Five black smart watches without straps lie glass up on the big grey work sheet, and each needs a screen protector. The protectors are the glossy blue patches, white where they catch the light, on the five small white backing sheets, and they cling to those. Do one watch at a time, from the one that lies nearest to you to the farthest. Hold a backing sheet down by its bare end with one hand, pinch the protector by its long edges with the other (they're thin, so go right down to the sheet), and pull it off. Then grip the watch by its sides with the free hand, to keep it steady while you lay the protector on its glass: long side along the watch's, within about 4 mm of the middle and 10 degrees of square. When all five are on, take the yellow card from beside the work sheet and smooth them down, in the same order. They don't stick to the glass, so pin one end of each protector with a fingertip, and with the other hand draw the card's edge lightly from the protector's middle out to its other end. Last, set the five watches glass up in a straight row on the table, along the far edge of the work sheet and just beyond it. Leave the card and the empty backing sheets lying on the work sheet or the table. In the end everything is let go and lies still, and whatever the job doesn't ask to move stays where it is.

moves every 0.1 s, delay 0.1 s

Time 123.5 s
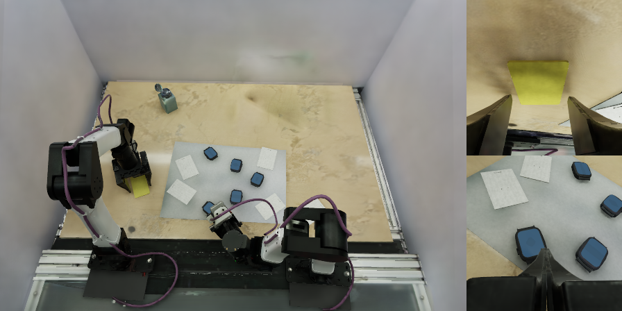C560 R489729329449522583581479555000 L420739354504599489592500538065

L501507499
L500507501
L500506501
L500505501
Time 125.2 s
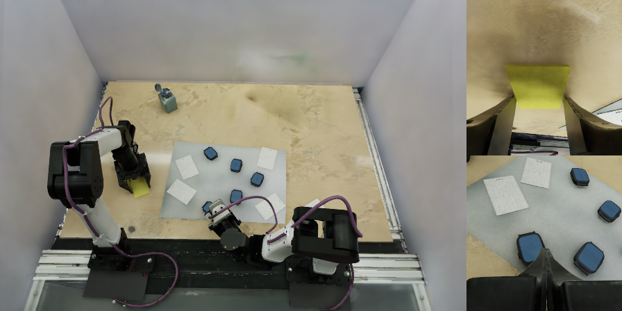C560 R488724330449522583581480555000 L420741353504599489592500538054

R499490503 L500491508503500500460
R499505503500499494500 L500480498498500500460
R499511502500498492500 L501469488494500500460
R498510503500498492500 L502454495498497500490
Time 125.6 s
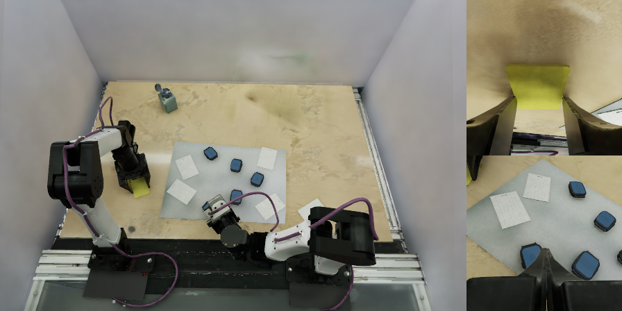C560 R487718330448520583582482555000 L420740352504599487592501538053

R497510504500498492500 L504443506504495501490
R497509504500498493500 L518449510511489504490
R497509504500498493500 L531460507514485506490
R497510504500498493500 L553470492515481509490
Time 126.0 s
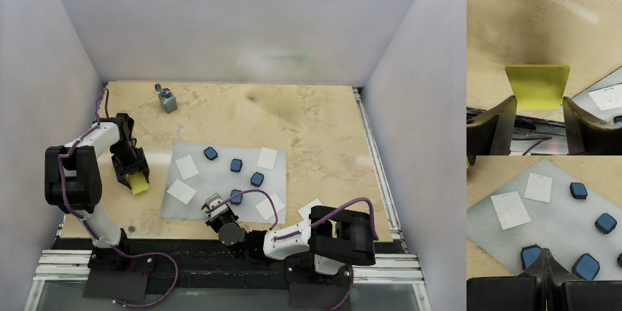C560 R486718331448521583581480556000 L423730353503599490590501543053

R497509505500498493500 L566476482515478510490
R497509505501498493500 L574477477516477512490
R497509505501498493500 L576475481517476513490
R496509504501499493500 L575475482518478512490
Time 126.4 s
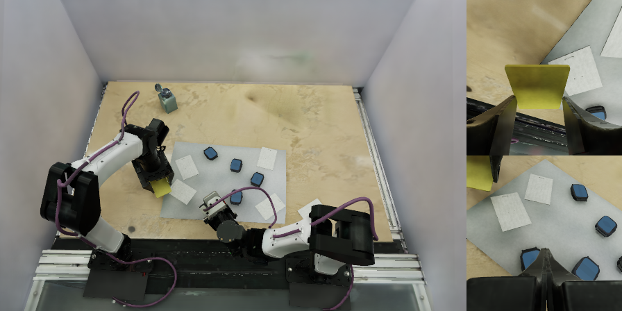C560 R485718332448522582580479556000 L446724347494600503586504551053

R496508505500499494500 L574473484519479512490
R498508504501500497500 L568477494519483508490
R500509504501500499500 L560483499517487505490
R502515502501501502500 L536497504514489503490
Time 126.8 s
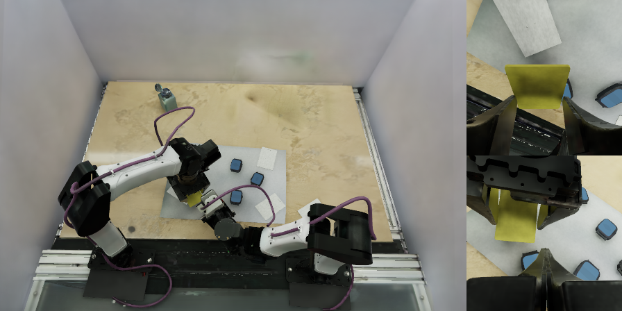C560 R484718333448522582580478556000 L473721339485597516582503557053

R503517501501503505500 L520506508511492502490
R506525500501503505500 L506511508509494502490
R509531499501503503500 L501514508507496501490
R510530499500503502500 L496514505506498502490
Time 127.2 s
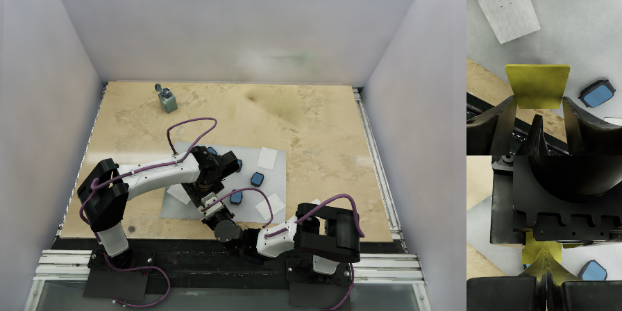C560 R483722333448521583580479556000 L481724339481596522578501563053

R510525499500503501500 L496511503504499503490
R509517499500503502500 L498506504504500502490
R509513499500503502500 L498502505504500502490
R509512499 L496500504504500502490
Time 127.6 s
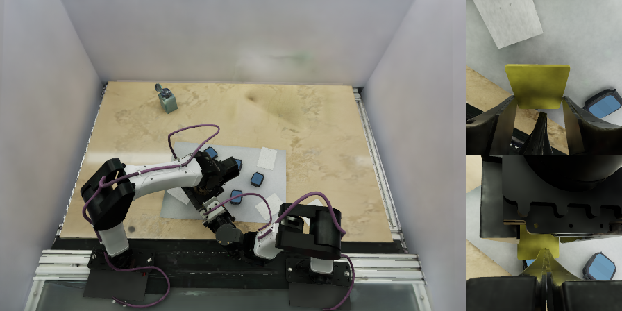C560 R484728333448521583581479555000 L480729338480595523577501564053

R509512499 L496499504503500502490
R509511499 L496498504503500502490
R509511499500502498500 L496497503503500502490
R509510499500502498500 L496497503503500502490
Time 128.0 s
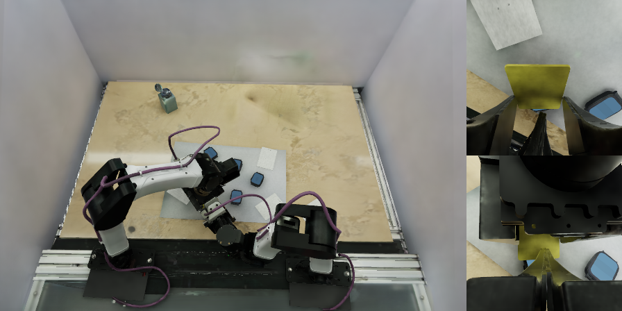C560 R484729333448521583581481555000 L480730338480595524577501564053

R509510499 L496496503503500502490
R509510499 L496496503502500502490
R509510499 L496496503
R508509499 L497496502
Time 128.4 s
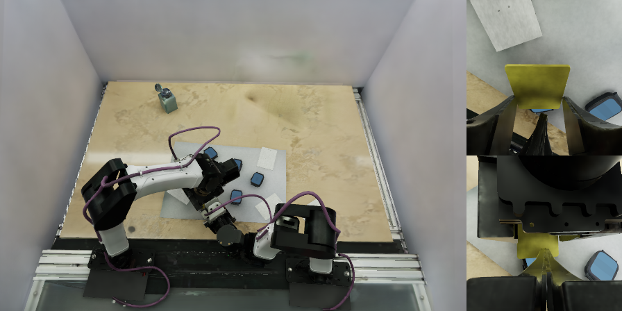C560 R485730333449521583581480555000 L480730339479595525577501564053

R505505499 L497496501
L498496501
L499497500
L500497501
